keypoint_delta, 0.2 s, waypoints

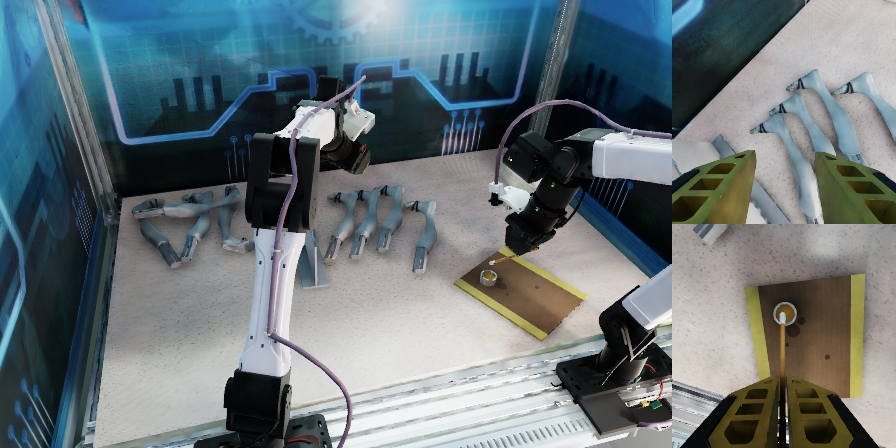R 348 625 752, -14 97 19, 80 0 59, 3. L 34 575 997, 31 72 62, 81 14 -56, 41. Camera 751, 0 60 80, 100 -1 0

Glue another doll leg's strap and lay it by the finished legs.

R500500500504500503497500497 L428499503490518472511514482
